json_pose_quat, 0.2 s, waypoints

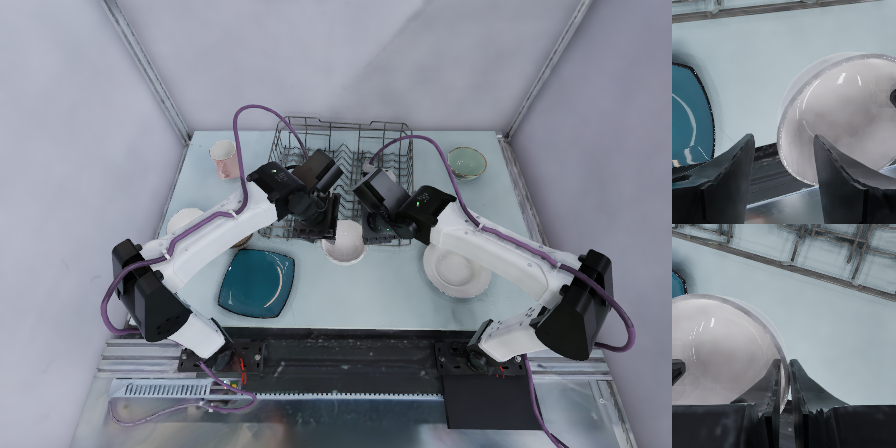R 242 -41 188, 48 26 -84, 19 -96 -19, 5. L 233 60 198, 30 -22 -93, -17 -97 17, 42. Camera -119 12 855, 51 2 -86, 1 -100 -2
{"right": {"position": [0.242, -0.041, 0.188], "rotation": [0.119, -0.956, -0.065, -0.261], "gripper": 0.005}, "left": {"position": [0.233, 0.060, 0.198], "rotation": [0.099, 0.980, -0.070, 0.161], "gripper": 0.042}}

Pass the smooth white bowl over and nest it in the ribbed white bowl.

{"right": {"position": [0.242, -0.042, 0.187], "rotation": [0.121, -0.954, -0.063, -0.266], "gripper": 0.000}, "left": {"position": [0.240, 0.062, 0.198], "rotation": [0.095, 0.978, -0.067, 0.175]}}
